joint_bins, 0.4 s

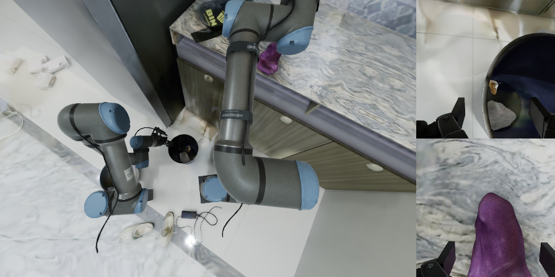R joints -102 -95 -68 -81 78 23, 559 -591 966, 37 -29 -88, -63 -78 -1, 88. L joints -94 -137 -145 30 62 27, 377 -6 330, 24 -48 -85, -62 -74 25, 70. Camera 26 -224 1426, 29 -6 -95, -12 -99 3

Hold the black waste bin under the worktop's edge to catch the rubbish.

128 128 128 128 128 128 255 129 146 122 115 128 130 205
